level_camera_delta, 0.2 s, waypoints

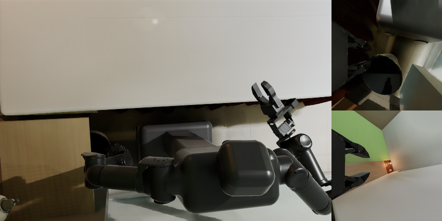R 613 1265 24, -55 -3 83, -25 96 -13, 51. L -21 1759 -325, -18 98 4, -92 -15 -36, 37. Camera 2147, 16 99 -7, 99 -16 0

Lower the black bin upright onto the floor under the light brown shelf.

R500500500500501500501 L524462510502499498501
